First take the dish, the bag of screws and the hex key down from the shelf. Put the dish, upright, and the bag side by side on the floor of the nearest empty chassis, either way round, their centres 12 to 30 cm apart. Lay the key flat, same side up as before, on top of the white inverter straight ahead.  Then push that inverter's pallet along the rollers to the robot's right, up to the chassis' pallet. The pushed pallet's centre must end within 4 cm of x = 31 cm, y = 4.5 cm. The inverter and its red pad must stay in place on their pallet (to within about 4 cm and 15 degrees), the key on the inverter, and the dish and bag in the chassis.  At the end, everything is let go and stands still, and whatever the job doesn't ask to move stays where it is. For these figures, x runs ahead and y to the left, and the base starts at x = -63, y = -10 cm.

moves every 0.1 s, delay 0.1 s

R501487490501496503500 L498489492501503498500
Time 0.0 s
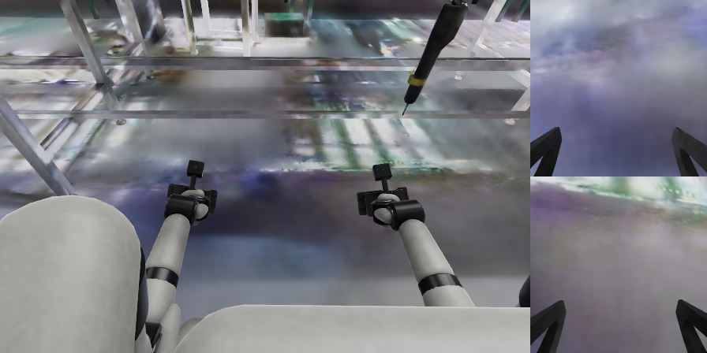C545 R587655382516565574598478498089e574601264 L445655384488567573598520498089e453600267

R502471483504492506500 L498477485503507495500
R504455469505486509500 L493462472505511493500
R508448458505483510500 L490457463505514492500
R506441458505481511500 L492452460505516491500
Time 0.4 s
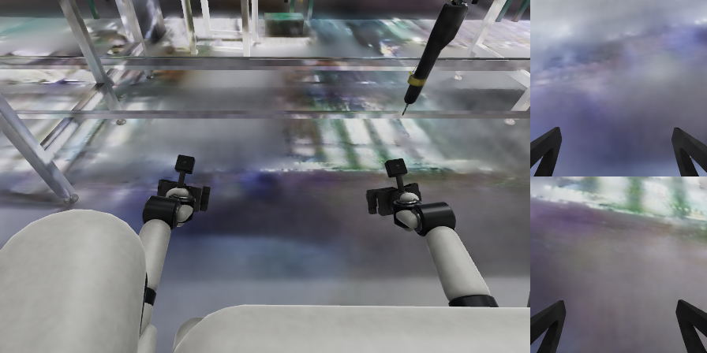C545 R587640374499561579599488511089e581601252 L444642378501562578599513489089e446601256

R502441461505480512500 L494451461504516491500
R500437468506482509500 L496447467505516491500
R501435473507484507500 L497445471505516492500
R499431480507485506500 L496443476506515494500
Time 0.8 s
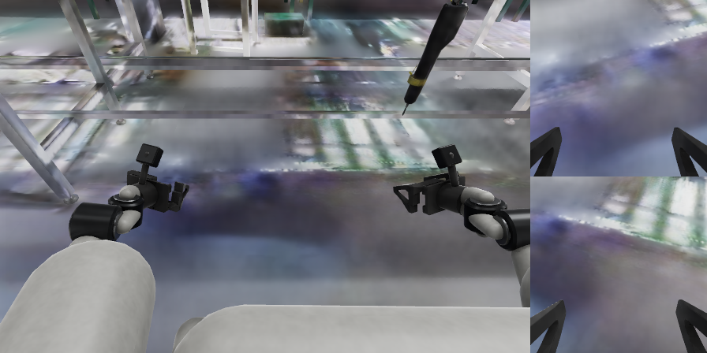C545 R590613360470551580594499535089e592597237 L439618364526553581595502468089e436597240

R502429484507486505500 L497440480506514495500
R500427489508487505500 L497439485506512495500
R501424492508487505500 L497437489506512496500
R500430495508488504500e520482515 L497437492506512496500e483484509
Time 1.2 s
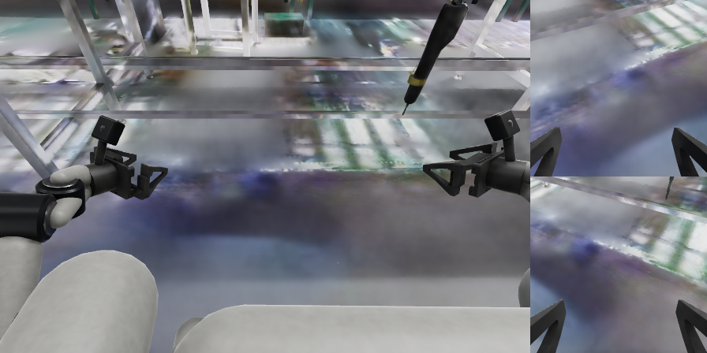C545 R591586353452541577585502552089e596593235 L436594356544543579588499452089e431593236

R501438496507490503500e520481514 L495433495507512496500e480482513
R502458497505493502500 L494444496505510497500
R501471498503495502500 L494454496504508497500
R500483499502497501500 L498467497503506497500
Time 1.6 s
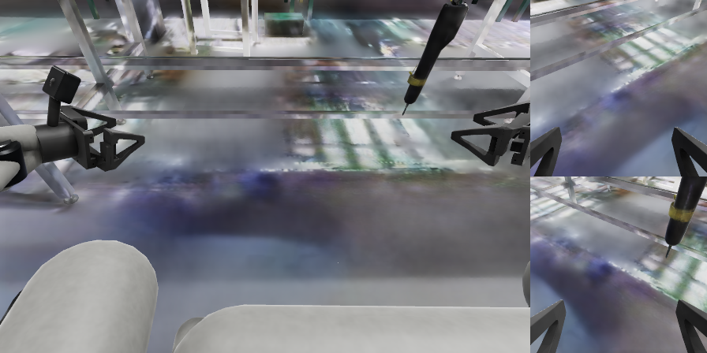C545 R591566352441533573578500563089e602587240 L434570353557535574579500439089e425588240

R501491499 L497476499503504498500
R500496500 L499489500
R500496500 L498495500
R500496500 L500497500
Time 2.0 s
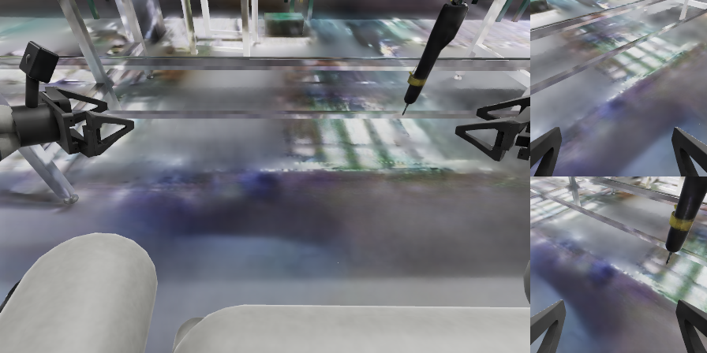C545 R591563351440533573577500564089e603586241 L434562353561532573576501435089e423585242

R500496500 L500498500
R500496500 L500497501
R500497500 L500498501
L500498500
hold
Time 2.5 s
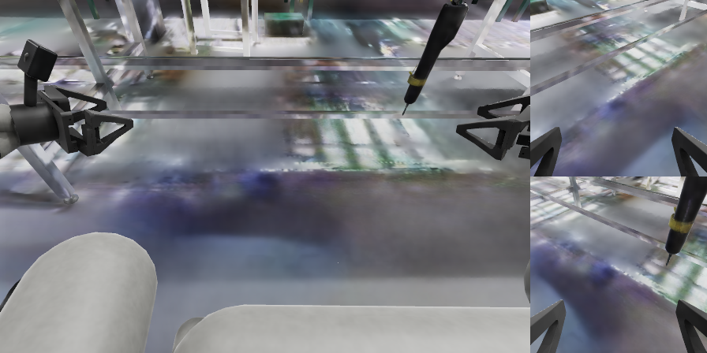C545 R591563351440532573577500564089e603586241 L433562353561531573576501435089e423585242

R500492500e499494500 L500493500e500493501
R500486500e499487500 L499485500e500486501
R501482500e498481499 L498481501e501480500
R501480500e497478498 L499480501e502477499
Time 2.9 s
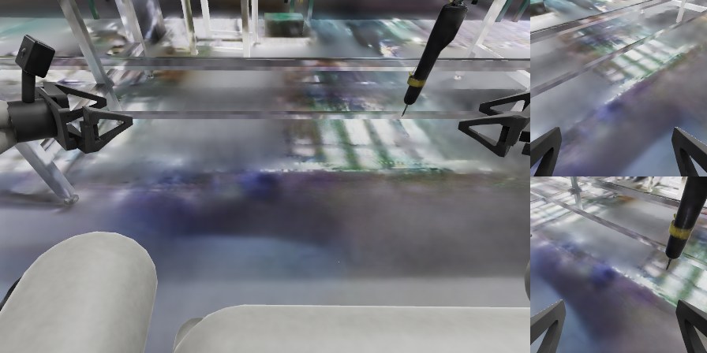C545 R591561351439532572576500565089e604585242 L434560353563531572575500434089e422584243

R501481501e496477498 L499480501e504477499
R501480501e495476498 L499480501e505476499
R502480501e496476498 L499479500e504476499
R501480501e497477498 L501478500e503476499
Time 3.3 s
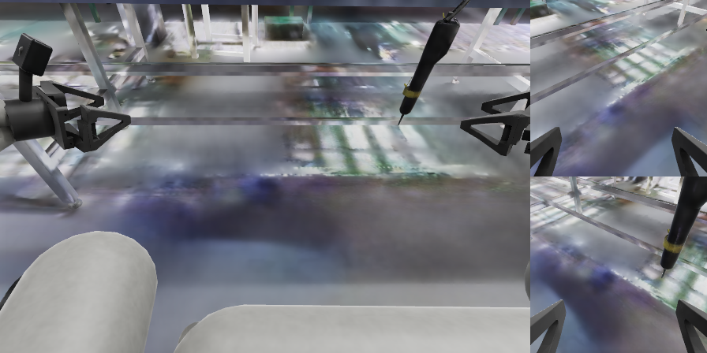C545 R591560351439532573577500564089e604585242 L433560353562531572576500435089e422584243

R500482500e496478498 L501481500e503477499
R501480501e496476498 L499480500e504476499
R500480501e497476498 L499478500e503476499
R500482501e495478498 L500480500e504477499
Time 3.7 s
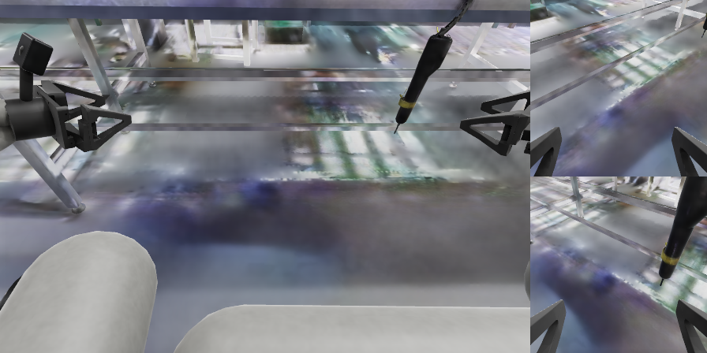C545 R591560351439532572576500565089e604585242 L434560353562531572575500434089e422584243

R502480501e495476498 L499480500e505476499
R501480500e496476497 L499479501e504476499
R499480500e497477498 L502479500e502477499
R499482500e496479498 L502481500e503478499
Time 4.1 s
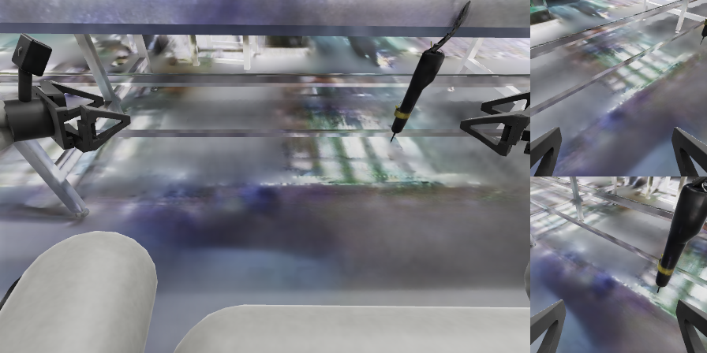C545 R591560351439532573576500564089e604585242 L433560353562531572576501435089e422584243

R501481501e496477498 L500480500e504477499
R501480501e497477498 L500479500e503477499
R499482500e496478498 L501482500e503478499
R501480501e496476498 L500480500e504476499
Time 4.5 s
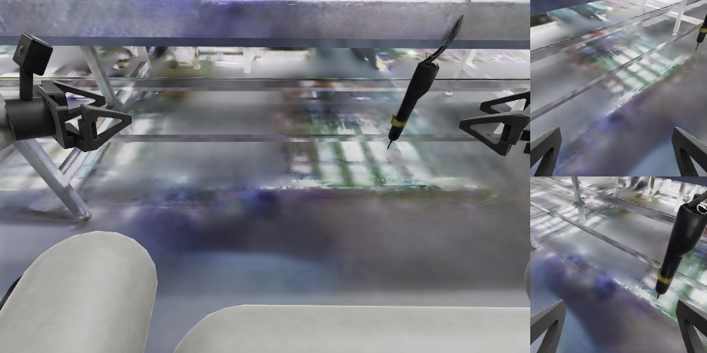C545 R591560351439532572576500565089e604585242 L434560353562531572575500434089e422584243

R502480501e497476498 L499479500e503476499
R500482500e495478497 L500481500e504477499
R502480501e495476497 L499479501e504475499
R502480501e496476498 L499478501e503476499
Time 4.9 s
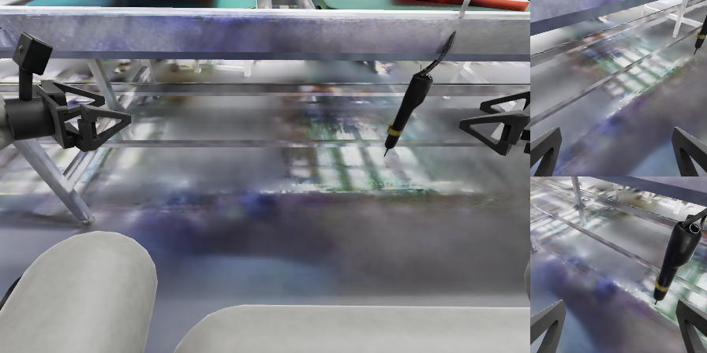C545 R591560351438532572576500565089e604585242 L434559353562531572575501434089e422584243

R501482501e495478498 L500481500e504477499
R502481501e494476497 L499480500e505476498
R502480501e495476498 L499479500e504476499
R499480500e497477498 L501480500e503477499
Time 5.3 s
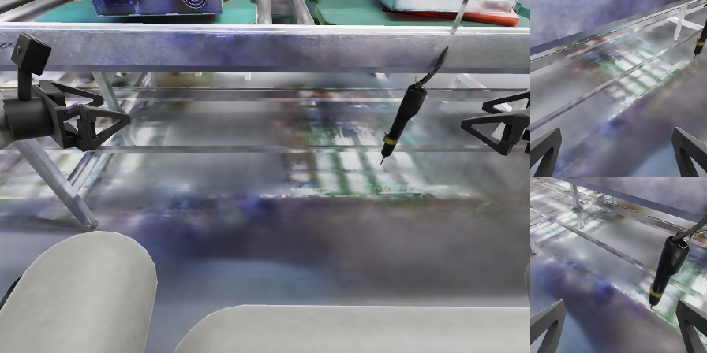C545 R592560351440532573577499564089e604585242 L433560353562531573576501435089e422584243

R499482500e496478498 L501481500e503478499
R500481501e496476498 L500480500e504476499
R501480501e497476498 L500479500e503476499
R500482500e496478498 L501481500e504477499
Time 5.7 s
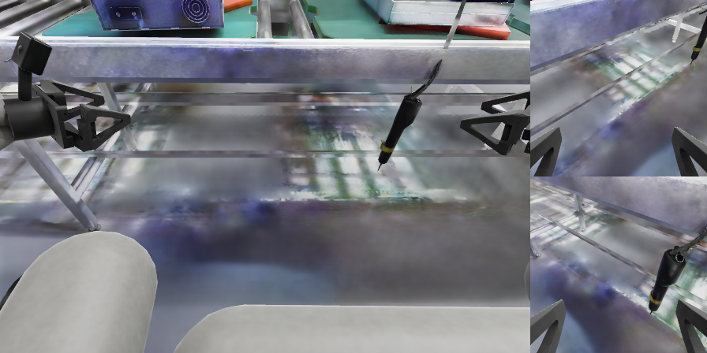C545 R591560351439532572576500565089e604585242 L433559353562530572576501434089e422584243

R501481501e495476497 L500480500e505476499
R502479501e496476498 L499479501e504476499
R500480500e497477498 L502479500e502477499
R499482500e496479498 L501481500e503478499
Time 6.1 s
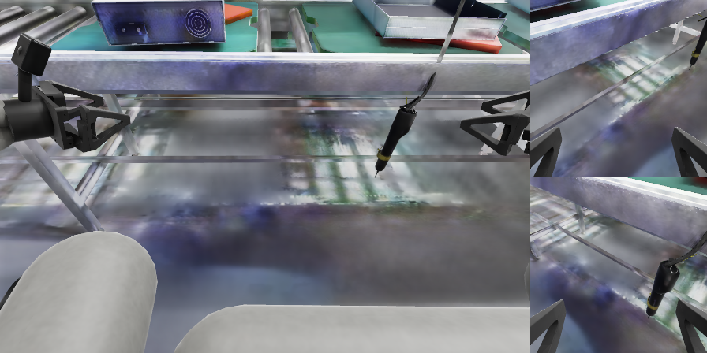C545 R591560351439531573577500564089e604585242 L433560353562531572576501435089e422584243

R500481500e496477498 L500480500e504477499
R501480500e497477498 L501479500e503477499
R500482500e496478498 L501481500e503478499
R501481501e496476498 L500480500e504476499
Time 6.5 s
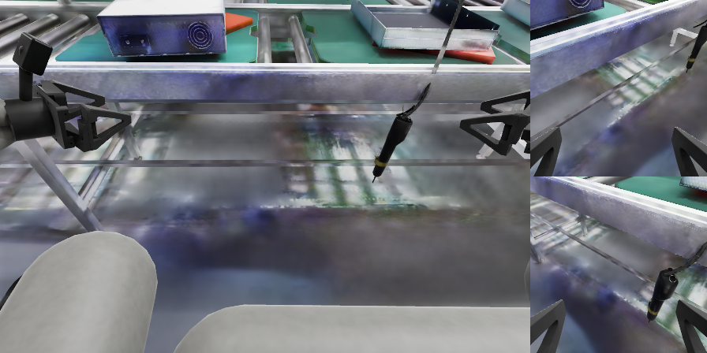C545 R591560351439531573576500564089e604585242 L433560353562531572576500435089e422584243

R501480501e497476498 L500479500e503476499
R500482500e495478498 L501481500e504477499
R501481501e495476497 L499480500e504475499
R501480501e496476498 L499479500e503476499
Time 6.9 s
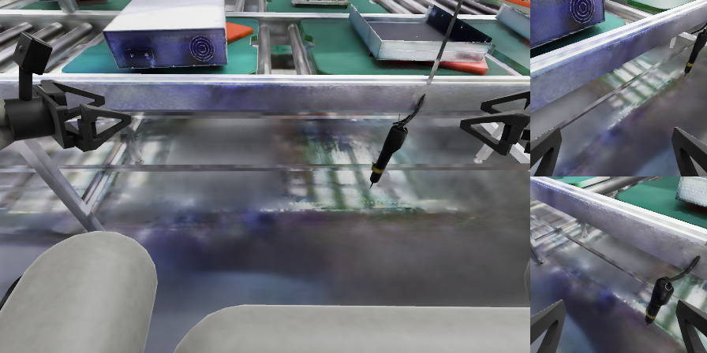C545 R591560351439532573577500564089e604585242 L433560353562531572576501435089e422584243

R500480500e497477498 L502480500e502477499
R500482500e496479498 L501481500e503478499
R500481500e496477498 L500479500e503476499
R501480500e497477498 L500479500e503477499
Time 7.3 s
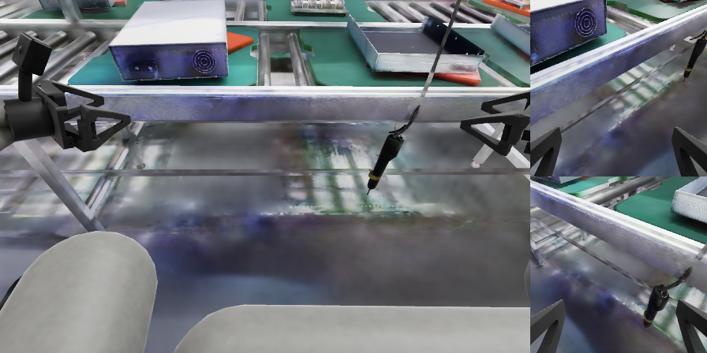C545 R591560351439532573577500564089e604585242 L433560353562530572576501435089e422584243

R500482501e496478498 L501482500e504478499
R500481501e496476498 L500481501e504476499
R501480500e497476498 L500479500e503476499
R500482500e496478497 L501481500e504477499
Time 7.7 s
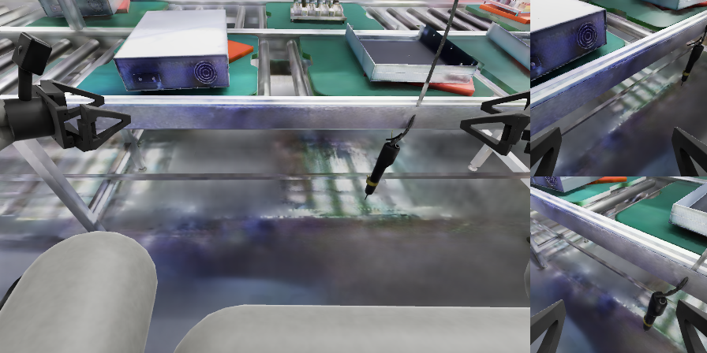C545 R591560351439532572576500565089e604585242 L434559353562530572575501434089e422584243

R501480501e495476498 L500480500e505476499
R502480501e496476498 L499479500e504476499
R500480500e497477498 L502479500e502477499
R499482500e497479498 L501481500e502478499
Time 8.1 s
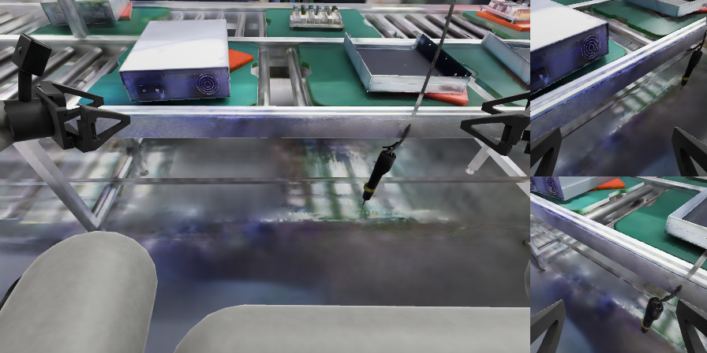C545 R591560351439532573577500564089e604585242 L433560353562530572576501435089e422584243

R500481501e496477498 L500480500e503476499
R501488501e495483497 L499487500e505482499
R502493501e494488497 L499493501e506488499
R500497500e496494498 L501496500e503494499
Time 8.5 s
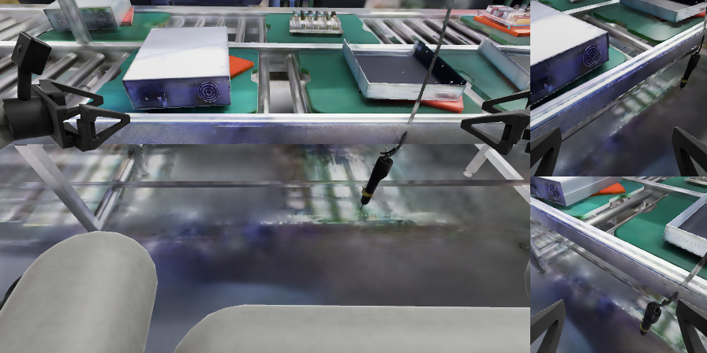C545 R592560351440532573577499564089e604585242 L433560353561531573576501435089e422585243

Re498499498 L502499500e501498499
R500504500e499500498 L502502500e501500499
R500503500e499500499 L502502500e501500499
L502501499
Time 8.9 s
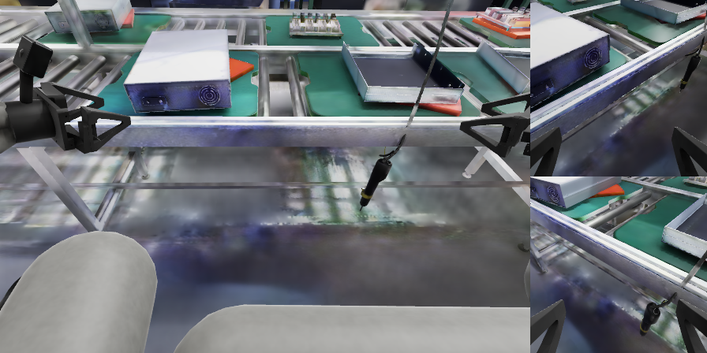C545 R592561351440532573577500564089e603586242 L433561353561531573576501435089e422585243

hold
hold
hold
R500493500e499493500 L500492500e500492500
R500486500e499486500 L500485500e500485500
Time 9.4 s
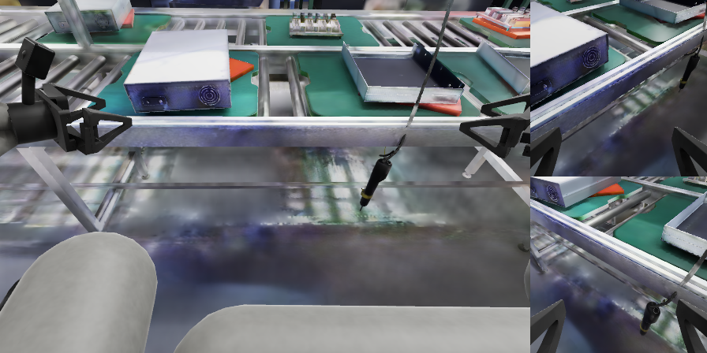C545 R592562351440532573577500563089e603585242 L433561353562531572576501435089e423584243

R500480500e498480500 L499481501e501479500
R501476501e498476499 L498478501e502476500
R500475500e499476500 L498476500e501476500
R499477500e498477499 L499478500e502477500
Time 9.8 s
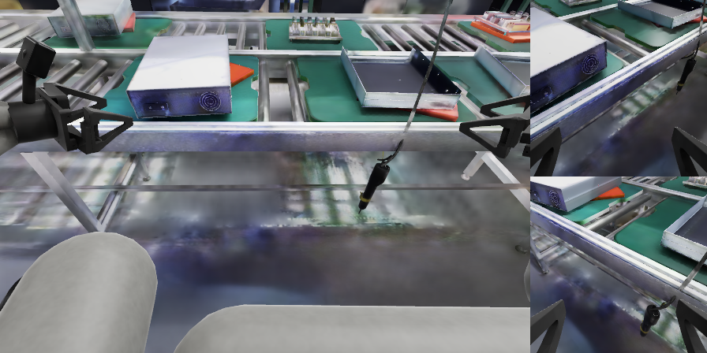C545 R591562351439532573577500564089e603585242 L434561353563531572575500434089e422584243

R501476501e497475499 L497477501e502475500
R502475501e498475500 L498476501e502475500
R501477501e497477499 L498478500e502476500
R501475501e497475499 L497477500e503475500
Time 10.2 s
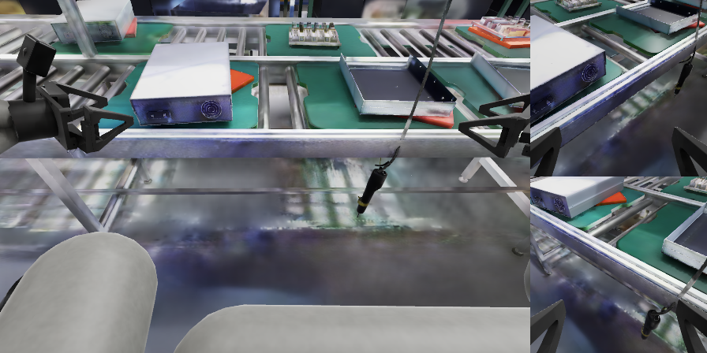C545 R591561351439532572577500564089e604585242 L434560353563531572575501434089e422584243

R502475500e498475499 L498476501e502475500
R500477500e497476499 L499479501e503476500
R502475501e496475499 L497477501e504475500
R502475501e497475500 L497476500e503475500
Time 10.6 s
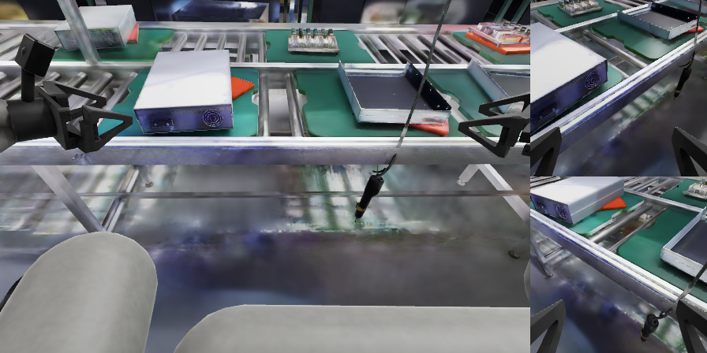C545 R591561351439532572576501564089e604585242 L434560353562531572575501434089e422584243

R502477501e496476499 L499478500e503476500
R502475501e496474499 L497477501e504474499
R503475501e497474499 L497476501e503474500
R500475501e498476500 L499477501e502475500
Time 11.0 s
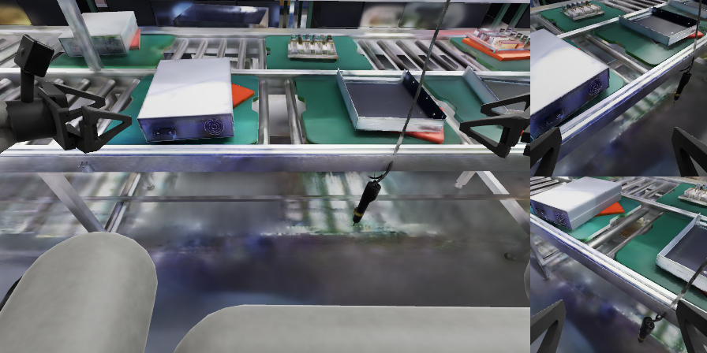C545 R592561351440532573577500564089e603585242 L434560353562531572576501435089e422584243

R500477500e497477499 L500479500e503477500
R501475500e497475499 L498477500e503475500
R501475501e498475499 L498476501e502475500
R500477501e497476499 L499479501e503476500
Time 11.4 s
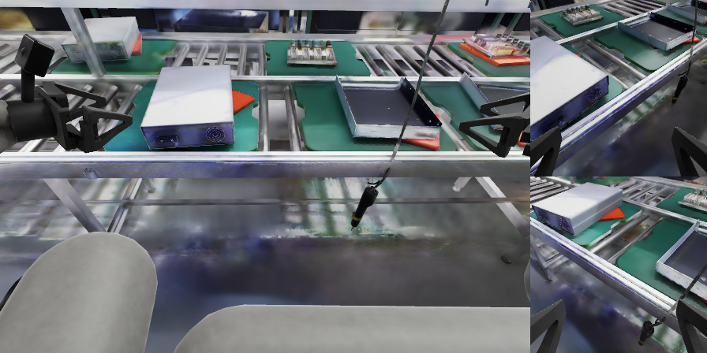C545 R591561351439532573577501564089e603585242 L434560353563531572575501434089e422584243

R502476501e496475499 L498478501e504475500
R502475501e497475499 L498476500e503475500
R500475500e499476500 L499476500e501475500
R500477500e498477499 L499478500e502476500
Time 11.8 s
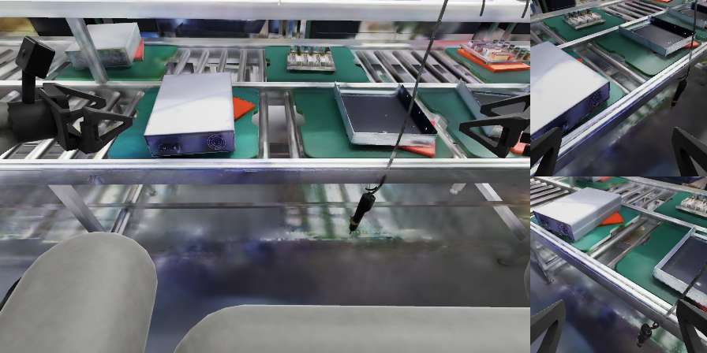C545 R591561351439532573577500564089e603585242 L434560353562531572576500435089e422584243

R501476501e497475499 L498477501e502475500
R502475501e498475499 L498476500e502475500
R500477500e497477499 L499478500e502477500
R501476500e497475499 L498477500e503475500
